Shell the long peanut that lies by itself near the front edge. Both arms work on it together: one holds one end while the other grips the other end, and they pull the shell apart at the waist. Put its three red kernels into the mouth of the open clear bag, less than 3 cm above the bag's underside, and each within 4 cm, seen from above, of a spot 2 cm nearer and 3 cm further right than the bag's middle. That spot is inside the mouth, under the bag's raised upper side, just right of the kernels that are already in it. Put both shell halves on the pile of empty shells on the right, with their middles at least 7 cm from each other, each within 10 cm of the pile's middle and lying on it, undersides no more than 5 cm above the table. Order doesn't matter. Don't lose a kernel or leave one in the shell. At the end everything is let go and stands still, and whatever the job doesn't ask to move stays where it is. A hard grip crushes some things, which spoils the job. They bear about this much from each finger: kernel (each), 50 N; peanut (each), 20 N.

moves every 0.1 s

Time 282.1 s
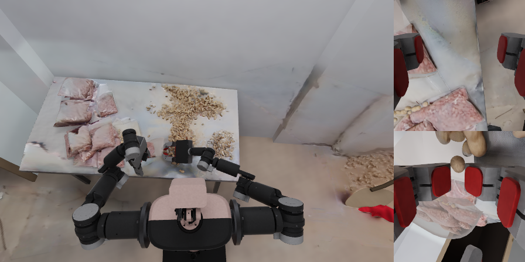C559 R443828400426561528498540408014e565760331 L419807367493600503474502404106e391745338

R498499499502499497500 Le496496501
Le496496501
hold
hold
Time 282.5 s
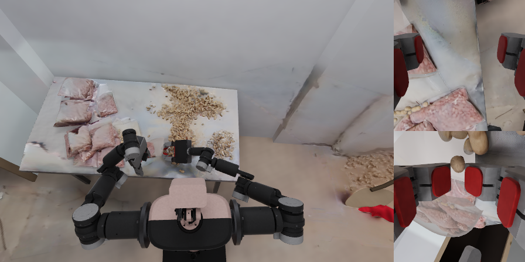C559 R443828400427562529499541409014e564759331 L419807367494600503474502404106e390744339

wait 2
R501499500
R502499500
R503498501
R504497500
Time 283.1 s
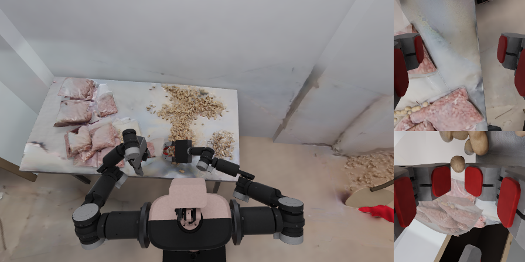C559 R444827400427562529499541409014e565760331 L419807367493600503474502404106e390744339

R504496500
R504496500
R505496500e502506496
R506496500e502507496
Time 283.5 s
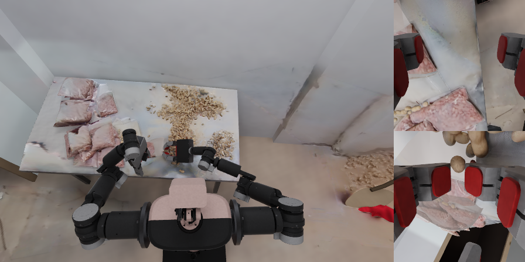C559 R446826400427563529499541409014e567761331 L419807367493600503474502404106e390744339

R506495500
R506494500
R506497500
R504498500
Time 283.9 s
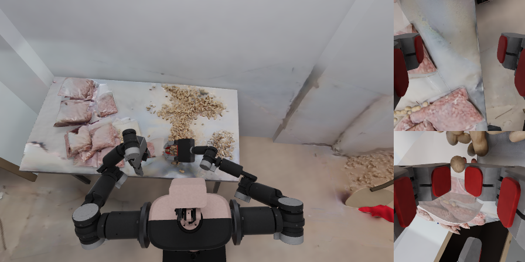C559 R448824400427562529500541409014e569763330 L419807367493600503474502404106e390744339

R502499500
hold
hold
hold
R504498500
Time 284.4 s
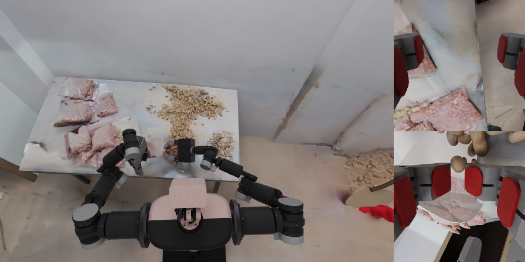C559 R449823400427562529499541409014e570764330 L419807367493600503474502404106e390744339

R507497499
R517494499499501501500
R526491499498503501500
R540491506496508502500
